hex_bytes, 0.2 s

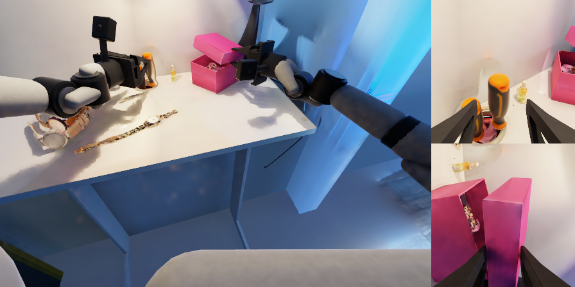R 54 248 573, -78 6 62, 7 -98 19, 32. L -203 250 543, 33 17 93, 94 -1 -33, 48. Base. Camera 348, 0 72 70, 100 0 0

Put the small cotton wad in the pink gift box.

8177F88128038087EEAB5800800800800800800752800800800
